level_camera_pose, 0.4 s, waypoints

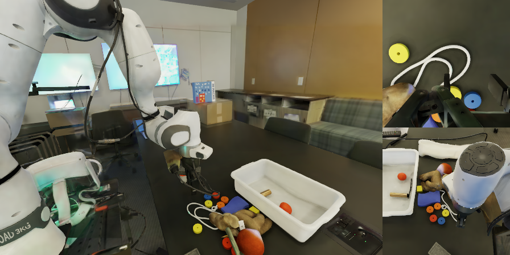R -21 458 564, -2 100 -2, -27 1 96, 50. Camera 553, -2 30 95, 100 5 0
R495615391498600498473501596050

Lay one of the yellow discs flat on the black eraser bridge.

R499620363500600500444500583050
